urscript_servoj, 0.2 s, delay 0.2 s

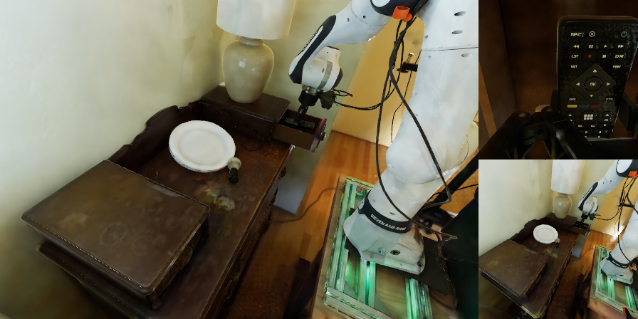R joints -30 19 -20 -130 27 151 -72, 349 -421 62, 13 1 -99, 0 100 1, 57. Camera 225 557 604, 28 -71 -64, -89 -44 9
servoj([-0.5296, 0.3374, -0.3529, -2.2768, 0.4665, 2.6342, -1.2488])
rq_move(91)

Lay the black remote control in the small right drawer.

servoj([-0.6611, 0.3811, -0.2233, -2.2970, 0.6871, 2.7396, -1.4877])
rq_move(206)
